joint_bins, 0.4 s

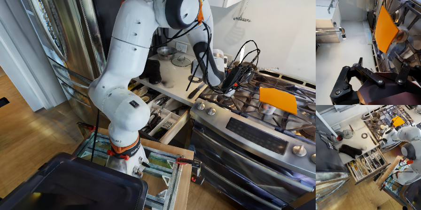R joints -26 25 -9 -117 -126 130 62, 530 -509 219, 27 -94 -20, -7 19 -98, 88. Camera -344 -251 706, 71 23 -67, 31 -95 0

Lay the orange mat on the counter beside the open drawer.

128 128 128 127 127 127 129 255
